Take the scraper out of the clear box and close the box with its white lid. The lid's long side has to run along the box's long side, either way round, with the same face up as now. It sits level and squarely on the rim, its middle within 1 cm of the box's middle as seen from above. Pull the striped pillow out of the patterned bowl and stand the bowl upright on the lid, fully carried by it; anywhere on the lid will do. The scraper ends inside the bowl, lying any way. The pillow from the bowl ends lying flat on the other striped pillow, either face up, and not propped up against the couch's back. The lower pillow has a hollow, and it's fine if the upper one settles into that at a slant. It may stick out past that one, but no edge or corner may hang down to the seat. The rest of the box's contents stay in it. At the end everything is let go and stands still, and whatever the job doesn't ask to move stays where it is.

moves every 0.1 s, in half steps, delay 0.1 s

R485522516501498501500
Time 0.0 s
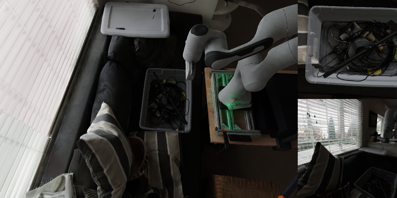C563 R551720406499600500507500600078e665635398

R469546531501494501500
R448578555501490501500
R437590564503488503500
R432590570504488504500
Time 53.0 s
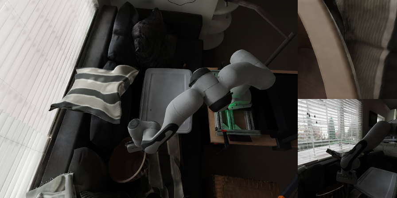C563 R491811315519593469597488523014e568689359

R516450527492472527490
R520466531490472529490
R517462532490470529490
R513452530490470529490
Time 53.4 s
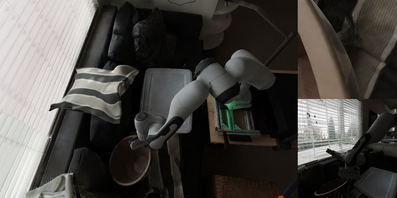C563 R494803320508594467590508544014e572676363

R516452530490472529490
R521462537489470528490
R525468544489470528490
R532478563489468525490
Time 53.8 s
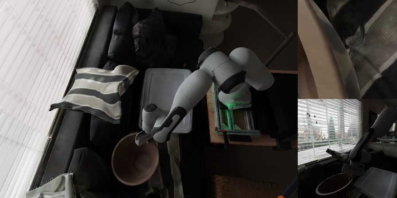C563 R499796327497593462574527562015e574666371

R537482576489468528490
R545492588489468525490
R545494591489468525490
R546496595487468523490
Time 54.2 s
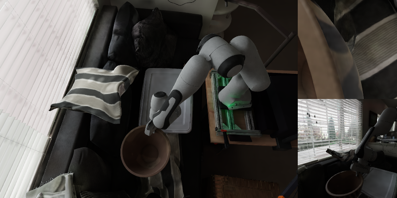C563 R507796344492589456550542575016e573660385

R547496601489468525490
R547496609490474520490
R546496608490480518490
R540496611492488512490
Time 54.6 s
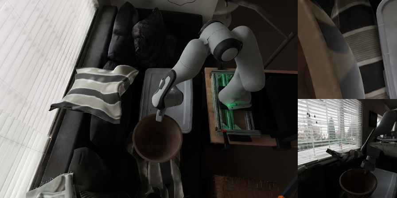C563 R518797366489585449526552581017e574656402

R536498616495496509490
R532500620496502504490
R532500617495506503490
R531500619496506502490
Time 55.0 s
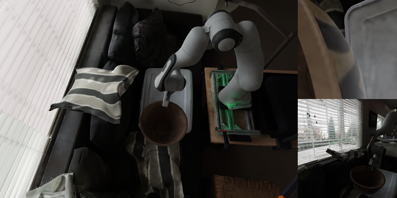C563 R527799392486584447522554581017e578653414

R531498621496506502490
R531498621496506502490
R531500621496508502490
R531502621497508500490
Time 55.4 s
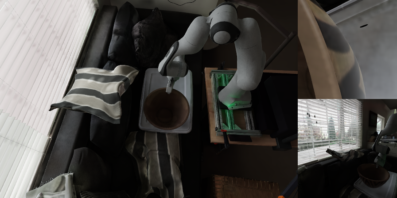C563 R534801418483584448526555580017e582653424

R529502620497506500490
R528504619496506502490
R529506620496508502490
R519524587500506500490
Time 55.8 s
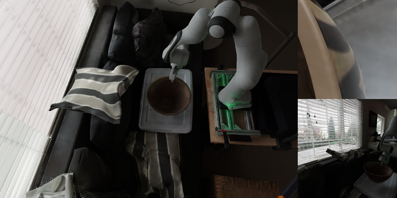C563 R541803443481584449530554578017e585655433

R509544551505502497490
R496542507
R491528498
R492508500
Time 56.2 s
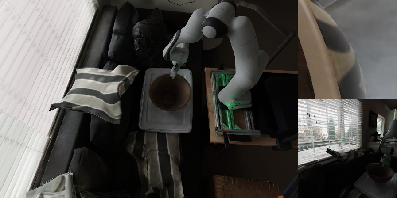C563 R544811452482586452532551580017e582662439

R496510504
R497514500
R496516499
R497510497
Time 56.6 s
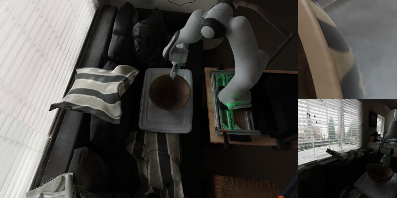C563 R544814453481586452532552579017e581664440

R499504499
R500504497
R500504497
R499502499
R499502499
R498502496
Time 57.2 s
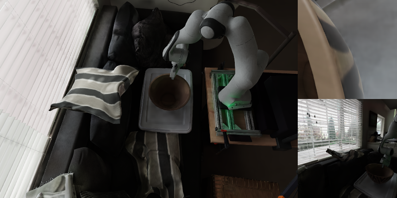C563 R544814453481586452532552579016e581664441

R497502497
R497502497
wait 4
R500502497500500500540
R500502497500500500540
R500502497500500500540
R499498507503500500529
R500496506501500499511
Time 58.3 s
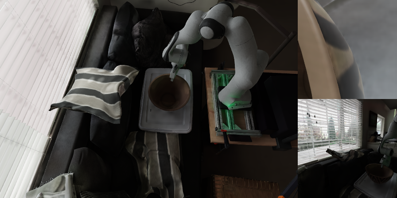C563 R543815452481585452532552579060e580665441

R501498501501500499508
hold
hold
hold
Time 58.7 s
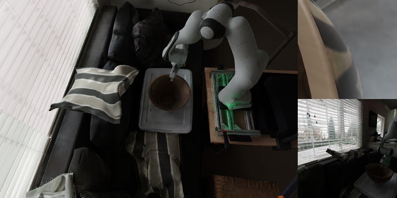C563 R543815453481586452532552579069e581664440

R506486508
R507472517
R512448529
R515440535
R527436559504498498500
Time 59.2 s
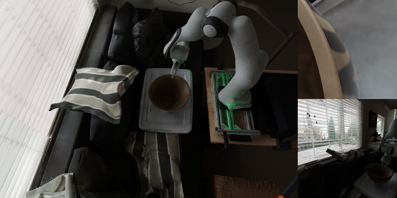C563 R545808457481586453532551580069e584660439

R536436580510496498500
R544442601514494496500
R546448605514492496500
R548474618519490493500
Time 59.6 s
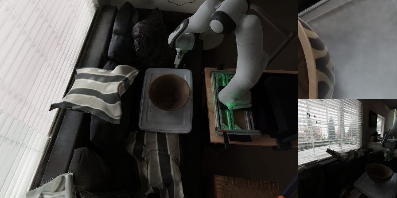C563 R552795475483590459530544585069e591652438

R548492626525490493500
R549522632531488493500
R549540632532486491500
R550558625531486493500
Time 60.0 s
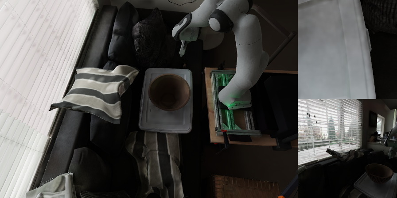C563 R563794501490597477525525594069e592655442

R551564620528488493500
R554580602522490496500
R553594590520492496500
R551610569514494499500
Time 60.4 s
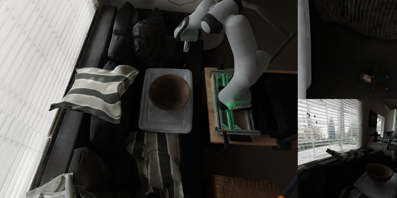C563 R574808524497600495518505598069e589670453

R550614558511496499500
R544616547507496501500
R538616545506496500500
R520620531
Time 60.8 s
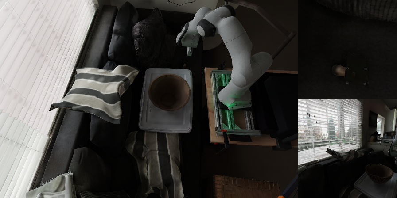C563 R585831535498600502515498599069e590690465

R507620522504500501500
R496620513
R496620510
R496594510
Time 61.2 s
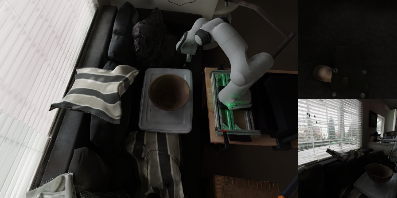C563 R587855538499600505514496599069e593713470

R496566510
R496526507
R499508504
hold
